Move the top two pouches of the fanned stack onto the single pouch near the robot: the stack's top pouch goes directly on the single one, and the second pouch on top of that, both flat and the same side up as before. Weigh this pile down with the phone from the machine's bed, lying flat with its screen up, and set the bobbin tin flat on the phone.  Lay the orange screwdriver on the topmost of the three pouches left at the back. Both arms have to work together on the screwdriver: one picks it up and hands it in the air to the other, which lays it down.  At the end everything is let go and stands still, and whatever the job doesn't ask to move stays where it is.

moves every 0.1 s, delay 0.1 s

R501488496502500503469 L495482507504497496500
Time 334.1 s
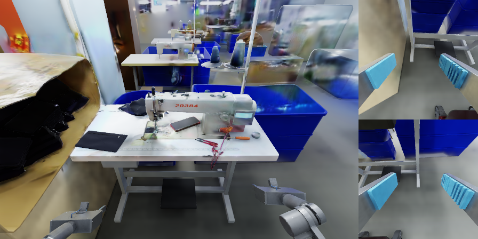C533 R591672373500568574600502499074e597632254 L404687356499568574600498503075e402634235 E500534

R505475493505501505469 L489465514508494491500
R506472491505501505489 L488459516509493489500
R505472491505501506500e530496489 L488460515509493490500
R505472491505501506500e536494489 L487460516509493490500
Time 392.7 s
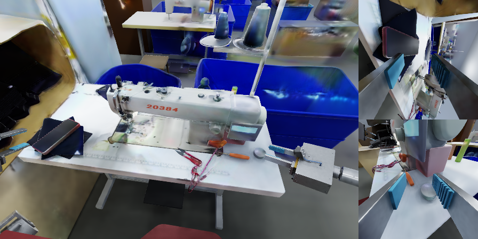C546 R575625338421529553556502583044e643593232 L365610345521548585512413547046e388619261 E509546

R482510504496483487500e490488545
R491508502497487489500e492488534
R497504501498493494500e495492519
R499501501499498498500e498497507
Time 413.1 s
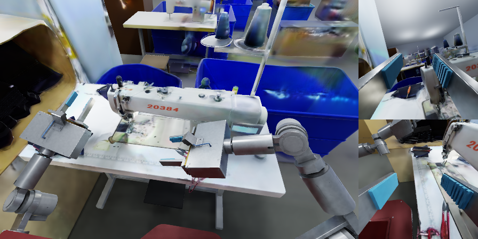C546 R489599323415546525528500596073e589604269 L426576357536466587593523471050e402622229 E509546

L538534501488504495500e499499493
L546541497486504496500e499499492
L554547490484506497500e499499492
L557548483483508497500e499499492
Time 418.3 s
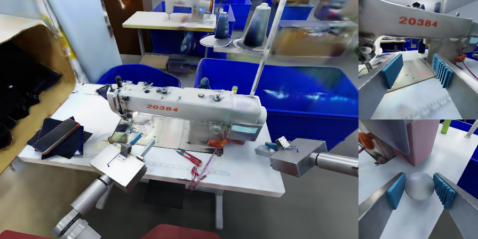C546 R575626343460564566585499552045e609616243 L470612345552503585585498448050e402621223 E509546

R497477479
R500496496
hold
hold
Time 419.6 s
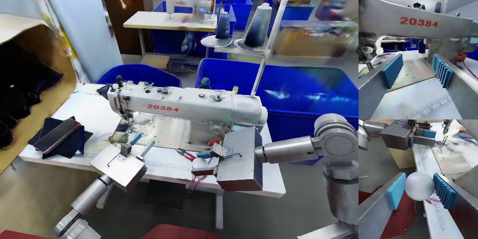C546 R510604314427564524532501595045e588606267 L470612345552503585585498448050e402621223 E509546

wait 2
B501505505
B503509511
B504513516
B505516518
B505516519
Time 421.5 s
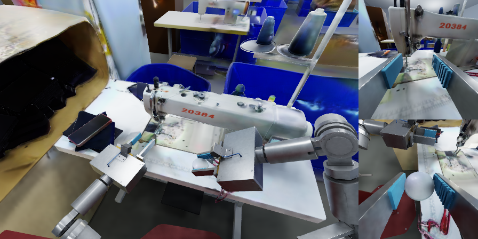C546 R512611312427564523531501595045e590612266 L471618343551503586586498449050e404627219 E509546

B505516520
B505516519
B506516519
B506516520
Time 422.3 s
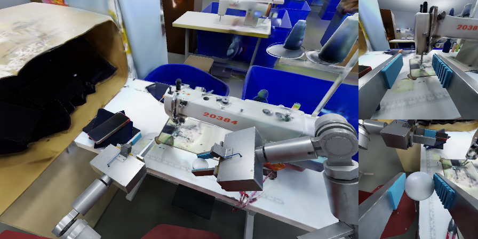C545 R508611314427564523531501595045e586613268 L467618345551503586586498449050e400628222 E509546

B505516520
B505516520
B506516519
B506516519
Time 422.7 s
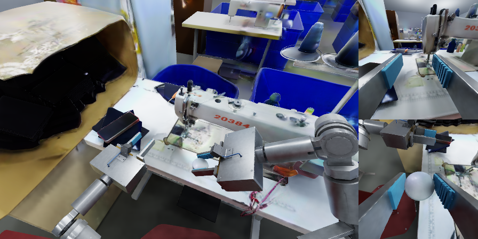C546 R515612314427564523531501595045e593613267 L474619344551503586586498449050e408628221 E509546

B506516520
B506516520
B506516520
B506516520
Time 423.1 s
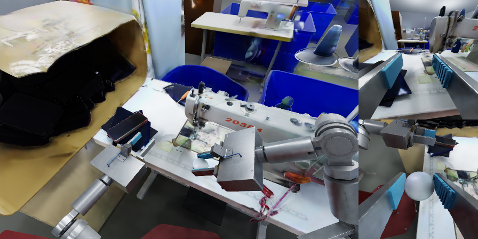C546 R509611309427564522530501595045e588613264 L468618339550503586586498450050e403628216 E509546

B505516520
B505516520
B505516520
B505516520
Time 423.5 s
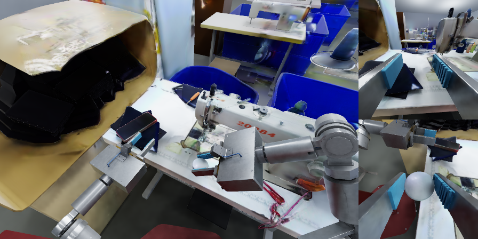C546 R512612312427564523530501595045e591613266 L471619342551503586586498449050e405628219 E509546

B505516519
B505516519
B505516519
B505516520
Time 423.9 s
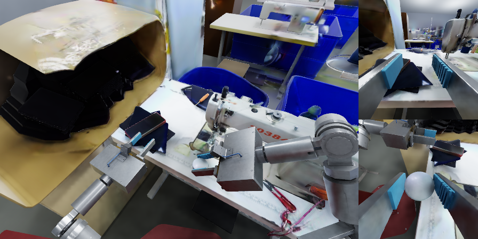C546 R513612315427564523531501595045e591613269 L472619346551503586586498449050e405628222 E509546

B505516520
B504516520
B504516520
B504516520
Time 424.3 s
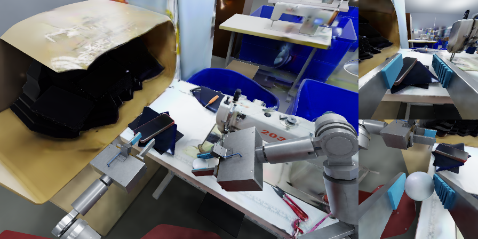C546 R513612314427564523531501595045e591613267 L472619344551503586586498449050e405628221 E509546

B504516520
B504517520
B504517520
B504517520
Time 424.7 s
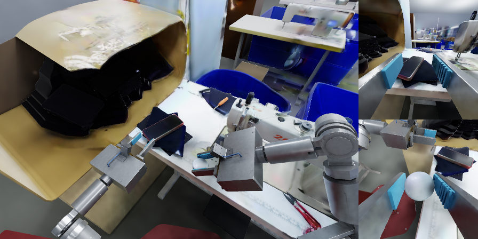C545 R514611315427564523530501595045e593612269 L473618345550503586586498450050e408627222 E509546

B504516520
B505516520
B505516519
B505517519
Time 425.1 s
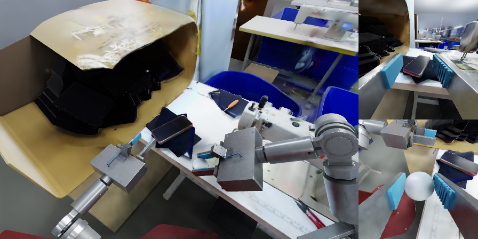C546 R509611312427564523531501595045e587613265 L468618342551503586586498449050e401628220 E509546

B503512514
B501508508
hold
hold
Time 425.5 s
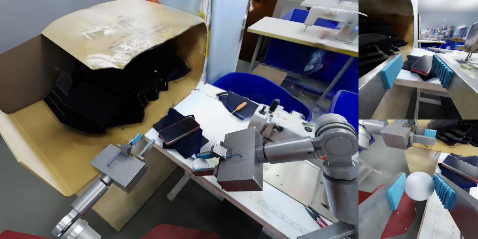C545 R513612313427564523531501595045e591613266 L472619344551503586586498449050e405628221 E509546

hold
hold
R498501504e500499501
R491504517498505500490e498496505
R483508532496511501490e494491509
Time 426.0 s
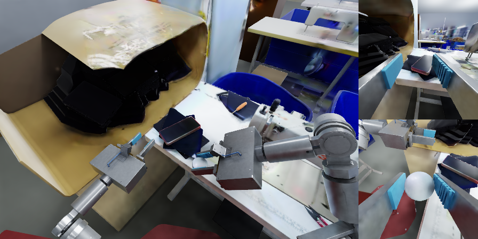C545 R512612316427564524533502594045e590613267 L472619344551503586586498449050e405628221 E509546

R478512545495515501490e492488513
R478516555495518500490e490484516
R481520561497519499490e488481517
R487522563500520498490e488481516
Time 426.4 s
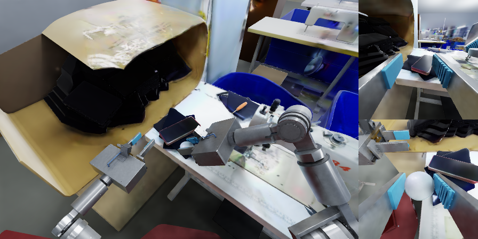C545 R504619336434566536555509583045e587607273 L472619344551503586586498449050e405628221 E509546

R494520562503519498490e489481514
R500518557504517498490e490482512
R503512548505514498490e490484510
R505507537505510498490e492488507
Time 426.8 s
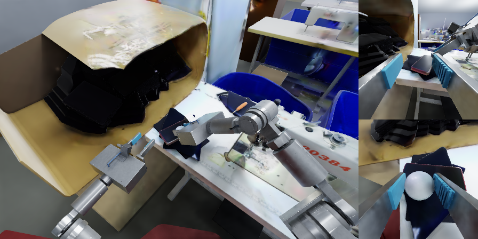C545 R501627362449566555576505565045e582599278 L472619344551503586586498449050e405628221 E509546

R504502521504506499490e496493504
R502501507e499497501
hold
hold
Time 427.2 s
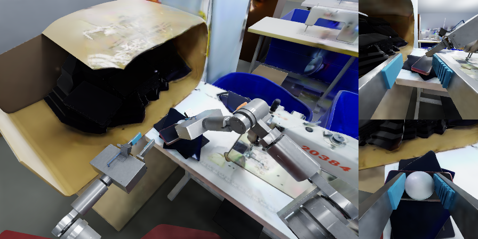C545 R503629370454564561581500559045e580596280 L472619344551503586586498449050e405628221 E509546

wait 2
R497508504e496500500
R493524509e489500498
R493526509e488501497
R496513504e493500499
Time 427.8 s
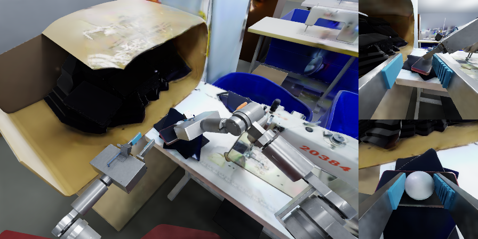C545 R501635373455564562581501559045e578596280 L472619344551503586586498449050e405628221 E509546

hold
hold
hold
hold
R500500500500500500517
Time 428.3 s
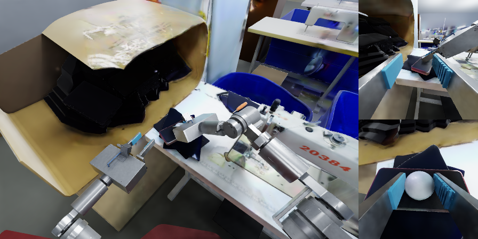C545 R500637373454564562581501559045e577597279 L472619344551503586586498449050e405628221 E509546

R500500500500500500517
R500500499500500500507
hold
hold
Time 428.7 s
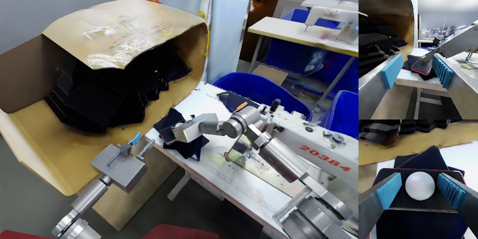C545 R500636373454564562581501559060e577597279 L472619344551503586586498449050e405628221 E509546

hold
R508479490500500500513
R515458480500500500513
R517452477
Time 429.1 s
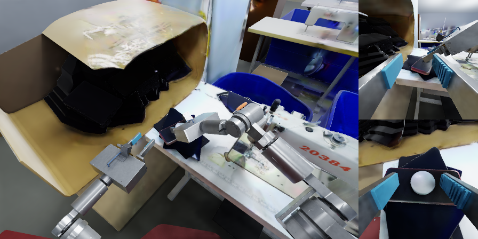C545 R501630369454564561580501560071e580597280 L472619344551503586586498449050e405628221 E509546

R518454478
R511474488e514491506
R503494497e506494504
hold
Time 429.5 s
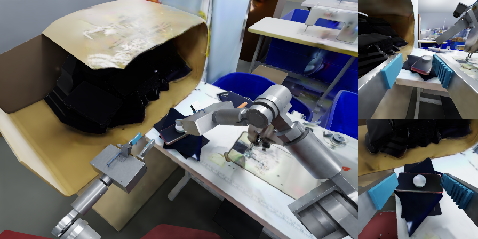C545 R507615363454563562580500560073e587594282 L472619344551503586586498449050e405628221 E509546

hold
hold
hold
hold
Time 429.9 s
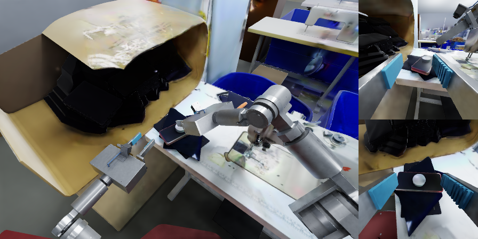C545 R507615363454564562580500559073e588594282 L472619344551503586586498449050e405628221 E509546

hold
hold
hold
hold
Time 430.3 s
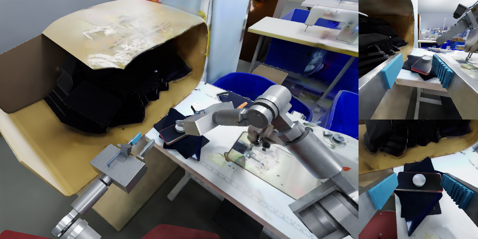C545 R507615363454564562580500559073e588594282 L472619344551503586586498449050e405628221 E509546

hold
hold
hold
hold
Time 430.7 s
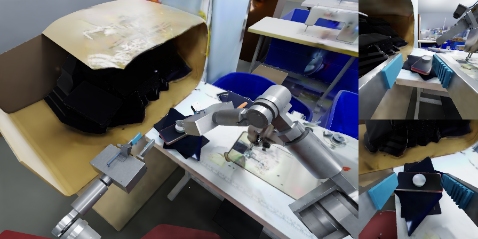C545 R507615363454564562580500559073e588594282 L472619344551503586586498449050e405628221 E509546

done
